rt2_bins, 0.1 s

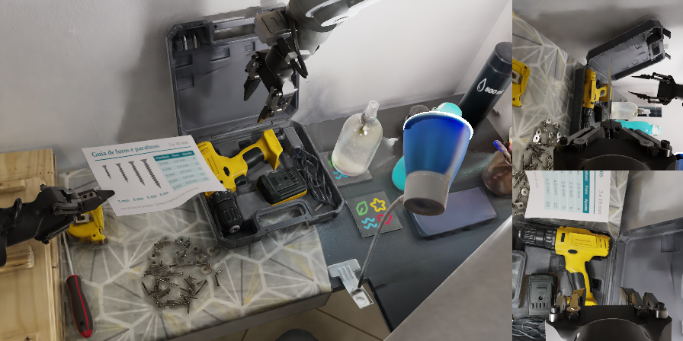R 528 -239 155, 21 10 -97, 96 -18 19, 51. L 510 67 184, -1 -93 -36, -9 -35 93, 1. Camera 84 256 901, 37 -45 -81, -65 -75 11

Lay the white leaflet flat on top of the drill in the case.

0 130 126 138 123 123 124 113 127 116 126 128 125 123 255
